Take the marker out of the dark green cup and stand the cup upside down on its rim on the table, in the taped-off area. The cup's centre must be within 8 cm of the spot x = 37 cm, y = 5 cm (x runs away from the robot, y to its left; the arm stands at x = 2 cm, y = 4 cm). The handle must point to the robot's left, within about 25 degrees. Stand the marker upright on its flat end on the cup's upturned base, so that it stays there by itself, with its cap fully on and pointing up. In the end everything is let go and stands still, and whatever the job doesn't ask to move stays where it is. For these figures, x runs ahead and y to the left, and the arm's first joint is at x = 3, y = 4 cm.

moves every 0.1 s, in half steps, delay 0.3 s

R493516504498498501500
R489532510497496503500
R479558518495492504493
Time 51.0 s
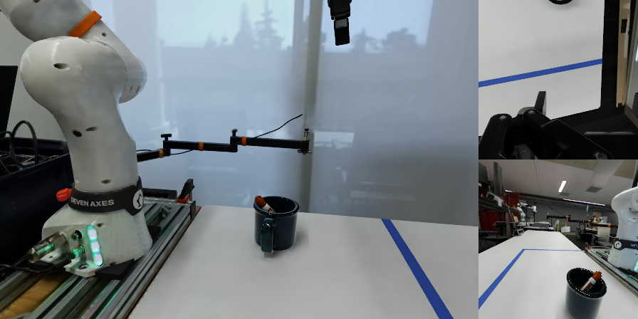C516 R549490392522596515529479593089e414425391

R474576524493490504493
R472584524492488503494
R470588523491486503494
R470586523490486501494
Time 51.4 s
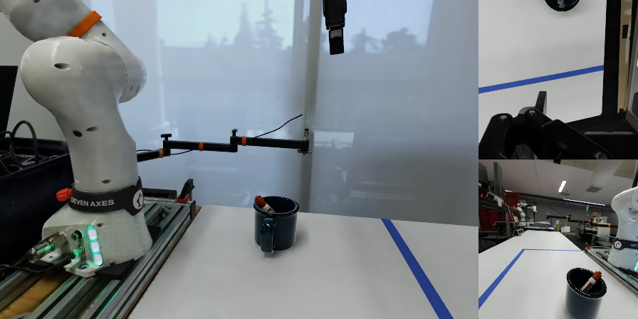C516 R547495393519597515528480594085e414425391

R470586523490486501495
R477562514491488499500
R477562514491488499495
R477566514491488499495
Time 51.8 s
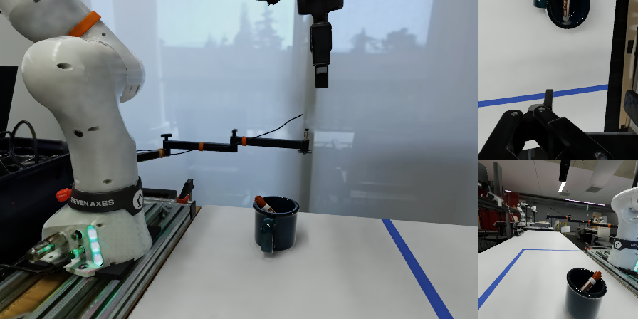C516 R542508398514598513524484596075e413425391

R472578518490486501495
R479560513492488501500
R482564515492488501494
R482568517492488501494
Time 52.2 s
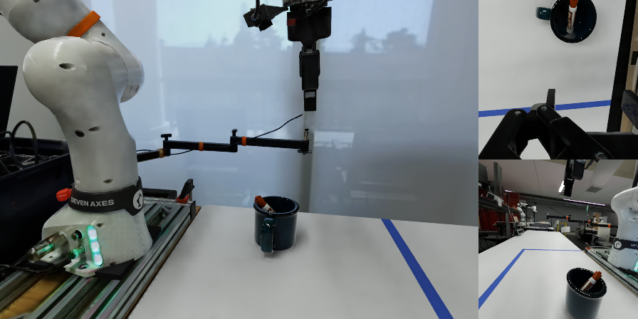C516 R538519401511599511519487597071e413425391

R479582520490486501500
R484564516492488501500
R482568517492488501495
R482570517492488501495
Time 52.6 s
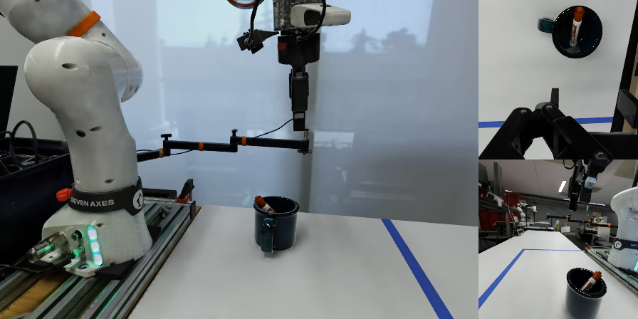C516 R533528403508599508515491598064e414424391

R477582520492486503500
R484564516494488502500
R484564516494488502495
R489558517494490502495
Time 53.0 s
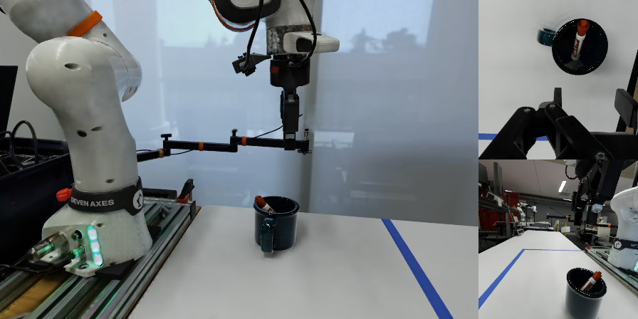C516 R529539406505600505510494599059e418423391

R489556517494490500500
R491552516494490500500
R492544513496492499500
R497534510496494499500
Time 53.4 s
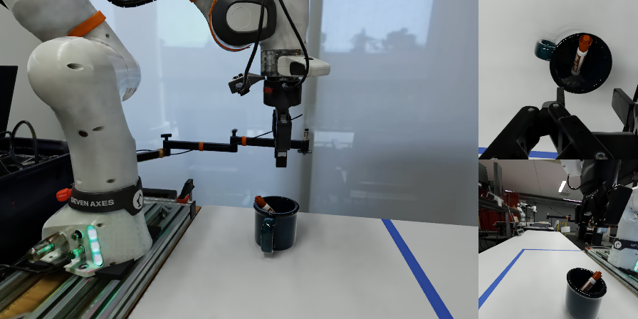C516 R526548409502600503506497600054e423422391

R498526507
R500522506
R500522506497496497500
R498522507
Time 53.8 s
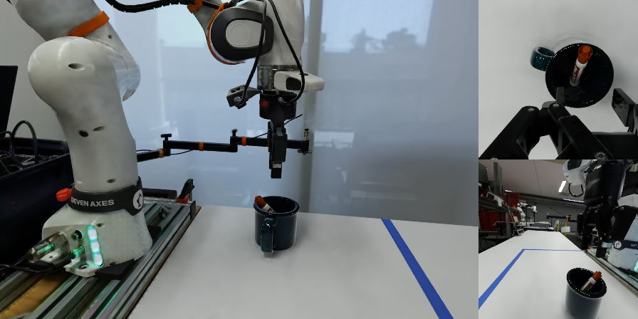C516 R524554410500600502502498600054e428421392

R498522507495496498500
R498520507
R502514506
R503508503
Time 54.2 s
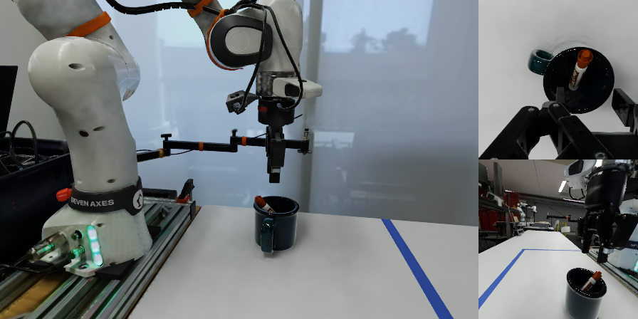C516 R523557411499600501501499600054e430420392

R504504501
R506502500
R506502500
R506502500
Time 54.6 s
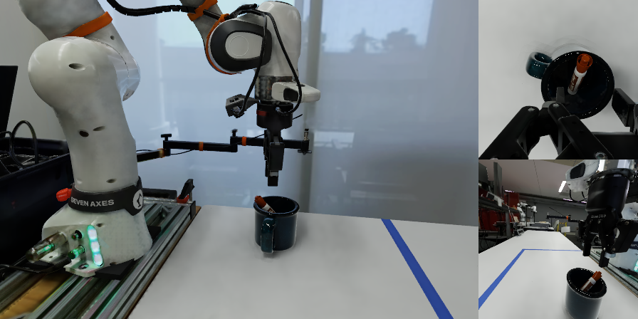C516 R522559412499600501499499600054e432420393

R504502501
hold
hold
hold
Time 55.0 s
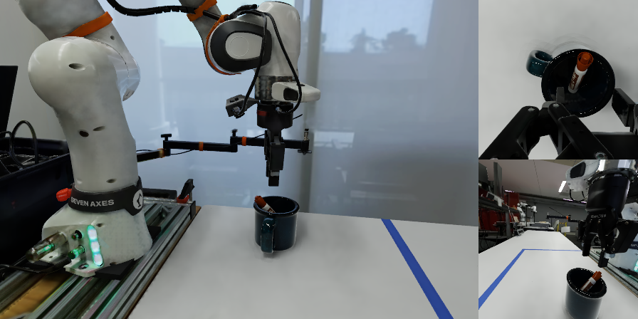C516 R523559412500600500500500600054e432420393

hold
hold
R500510500501504502486
R500520500501508502486
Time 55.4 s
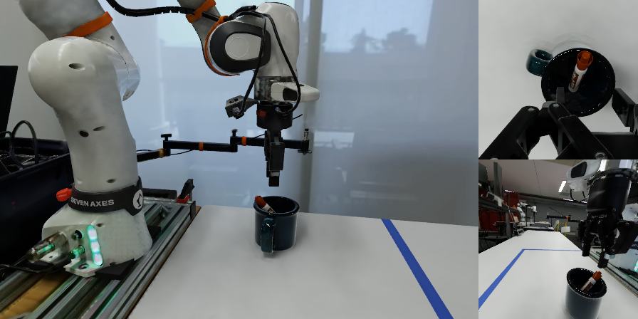C516 R523559412501600499500501600054e432420393

R502544499501510502476
R502564499501512502486
R501578497501510502488
R501584497501506502500
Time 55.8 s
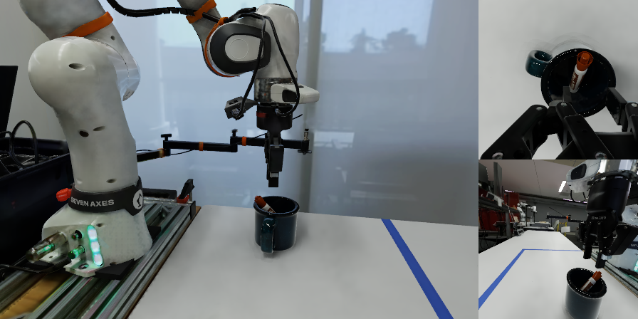C516 R523561412501600499502501600041e434420393

R503576497
R503566497
R504550499
R506536498
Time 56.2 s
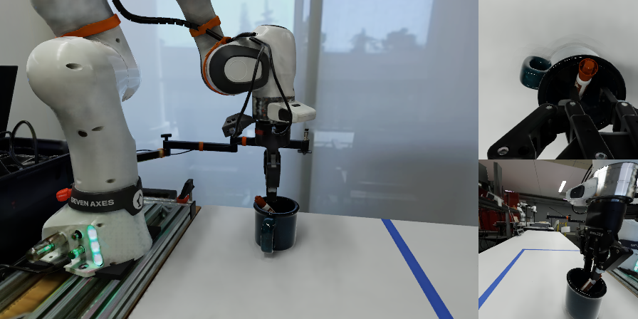C516 R523570412502600499506501600028e445419394

R508520499
R510508499
R512500498
R511498496
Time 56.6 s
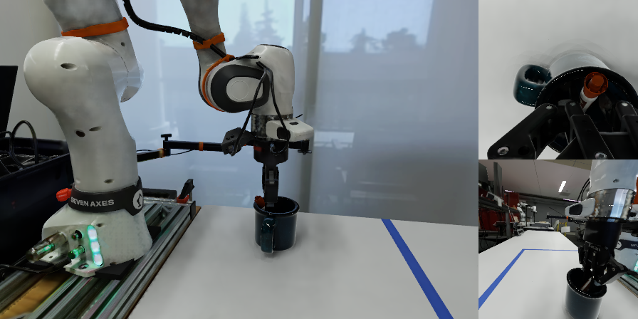C516 R522578412501600499506501600028e456420394

R511498496
R509498495
R507498496501502502472
R503500497499500503472
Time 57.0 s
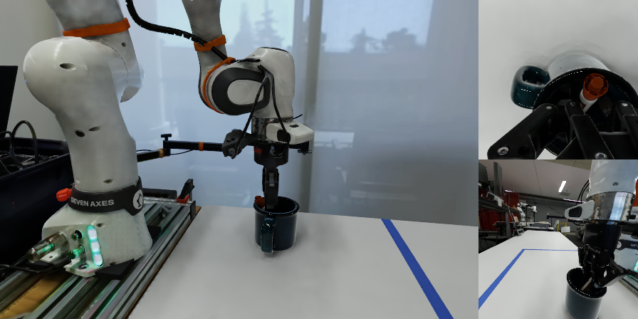C516 R522579412501600500506500600028e457421394

R501500497499500503475
R497500499499500503484
R497500499499500503484
R497500499499500503484
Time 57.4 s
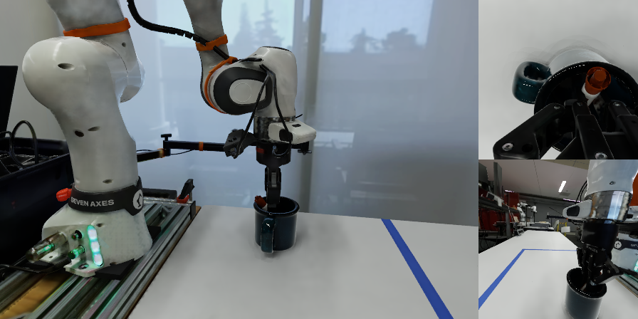C516 R523579412501600500507500600016e458421393

hold
hold
hold
hold
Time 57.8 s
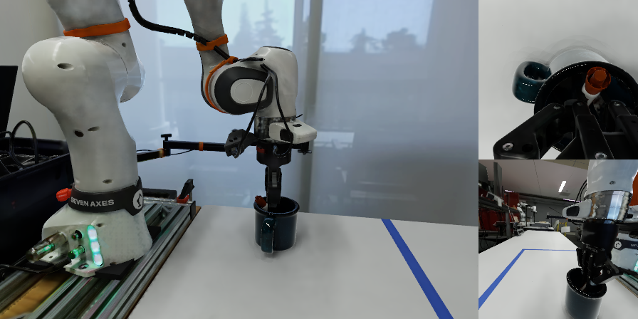C516 R523579412501600499506501600016e458421393

R496488499
R492474501
R489440499503504501490
R489406499504506501490
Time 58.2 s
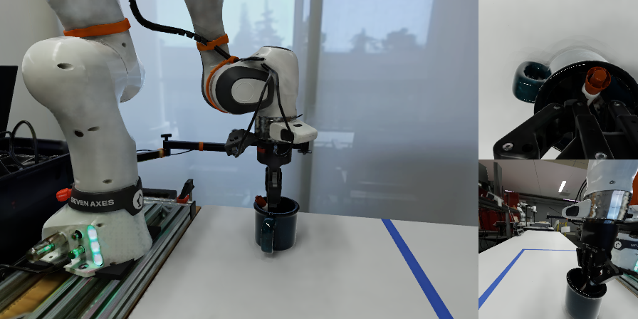C516 R523579412500600499507501600016e457421393

R496368501509516501490
R504342499513526500490
R512348498517534500490
R518364496522540501490
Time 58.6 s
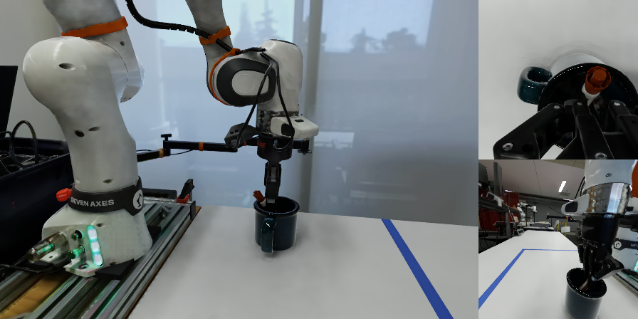C516 R522574411496600500511501599016e451420394

R528406495525544504490
R538444493525546506490
R547474490526548508490
R554490490525550511490
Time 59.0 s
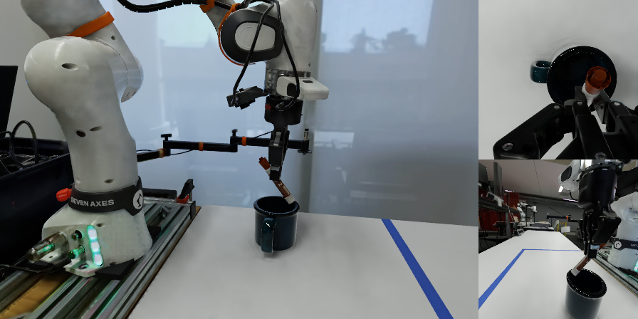C516 R524554410493600506528496596016e433420393

R558498491525550512490
R563500491526550514490
R565500493528550514490
R567498492528550514490
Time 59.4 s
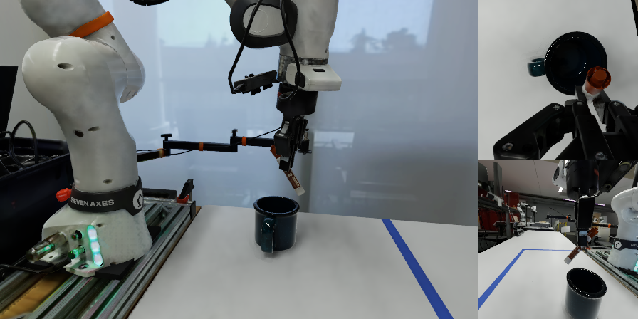C516 R530549406493598517551489586016e434420392

R569496491527550512490
R569496491525550512490
R569496491525550512490
R568496489525550512490
